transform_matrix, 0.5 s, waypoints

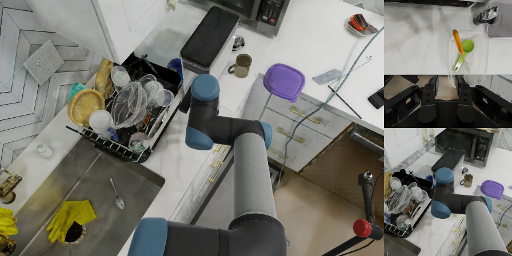R 583 -189 146, 11 -13 -98, 66 -73 17, 30. Camera 162 31 1048, 42 -15 -90, -35 -94 0
matrix: 0.739 0.664 0.114 0.583 0.674 -0.727 -0.133 -0.189 -0.006 0.175 -0.985 0.146; gripper: 0.030

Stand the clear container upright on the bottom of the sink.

matrix: 0.699 0.704 0.122 0.603 0.715 -0.690 -0.115 -0.197 0.003 0.168 -0.986 0.064
